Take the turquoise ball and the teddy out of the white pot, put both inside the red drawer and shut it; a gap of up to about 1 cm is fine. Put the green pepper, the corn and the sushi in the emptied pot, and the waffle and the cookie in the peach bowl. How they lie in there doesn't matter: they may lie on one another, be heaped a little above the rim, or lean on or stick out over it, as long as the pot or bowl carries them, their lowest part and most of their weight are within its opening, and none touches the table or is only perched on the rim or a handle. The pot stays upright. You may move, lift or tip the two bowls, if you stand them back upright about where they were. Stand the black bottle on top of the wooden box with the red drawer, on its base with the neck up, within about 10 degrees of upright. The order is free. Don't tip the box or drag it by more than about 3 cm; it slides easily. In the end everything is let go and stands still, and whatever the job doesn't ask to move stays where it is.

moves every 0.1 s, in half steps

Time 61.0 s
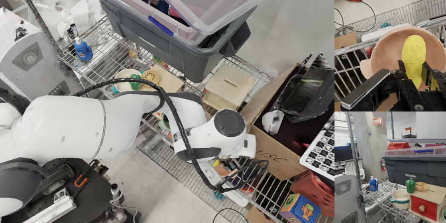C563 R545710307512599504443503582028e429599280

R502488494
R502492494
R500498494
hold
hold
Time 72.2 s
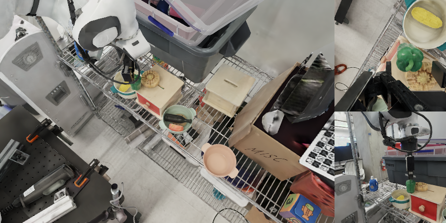C563 R469681375501600499509501600063e388563303

R502566504
R500556506
R498534506
R497514508
R497502508506498502500
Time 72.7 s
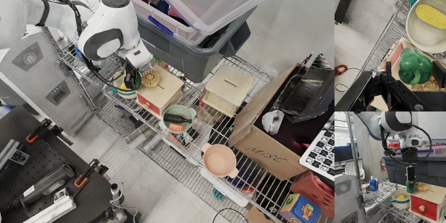C563 R469690375501600498510502599063e389567306

R497496508506498502500
R498496506506498502500
R496498506
R496498504504498502460
R496496502502498502460
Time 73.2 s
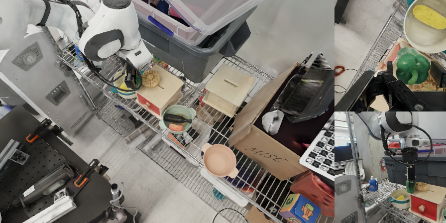C563 R469690376500600500509500600054e390567305

R496496500500498502460
R496496500500500500460
R496498498500500500460
R496498498500500500460
R496498496500500500460
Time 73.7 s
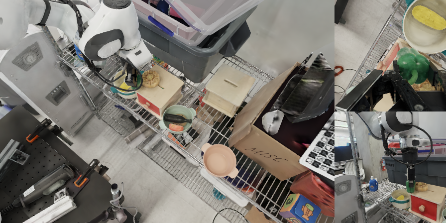C563 R469689376500600500509500600043e390567305

R496498496
R496498496
R496500496
R496500496
R491482489
R487464485
R491454489
R494450494
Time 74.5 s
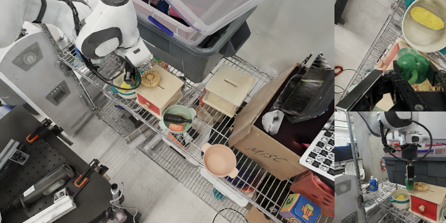C563 R468685376500600502509498600043e389565303

R494464494
R495480492
R497494490494498502490
R499502492492498501490
R501502492492498501490
